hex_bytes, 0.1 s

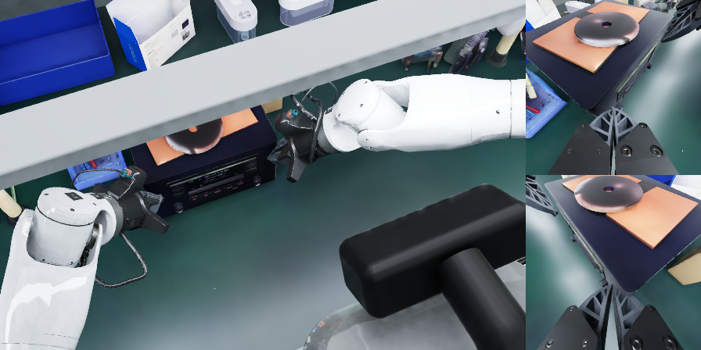R 24 841 507, -62 77 16, 25 0 97, 0. L -194 836 415, 33 76 56, 86 1 -51, 0. Camera 951, 0 87 49, 100 0 0

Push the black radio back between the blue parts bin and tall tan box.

7D2805838800800800FFF7D5801834800800800FF0
